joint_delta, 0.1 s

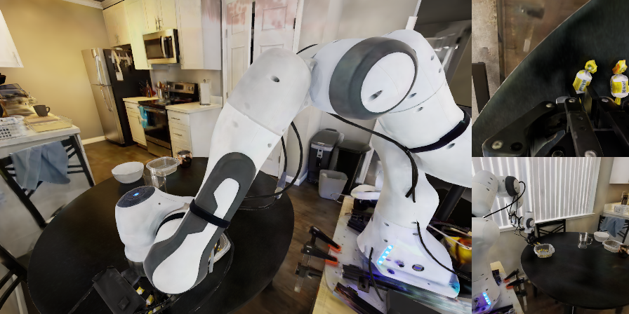R joints 49 48 -5 -101 8 148 130, 466 451 15, -1 0 -100, 100 0 -1, 13. Camera 139 592 578, 51 -76 -41, -83 -56 0

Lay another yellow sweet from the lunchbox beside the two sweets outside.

R502499498499499499502490
